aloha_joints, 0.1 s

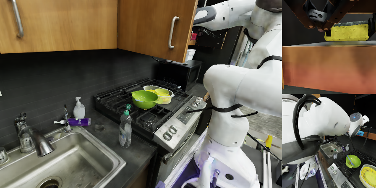R joints 74 -47 -81 -129 -39 175 -11, 664 -93 709, 85 32 -41, 34 -94 -4, 58. Camera 0 515 727, 56 -72 -41, -76 -64 9
[1.285, -0.821, -1.412, -2.256, -0.673, 3.062, -0.193, 0.66]

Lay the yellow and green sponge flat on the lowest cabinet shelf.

[1.316, -0.840, -1.440, -2.253, -0.671, 3.075, -0.217, 0.24]
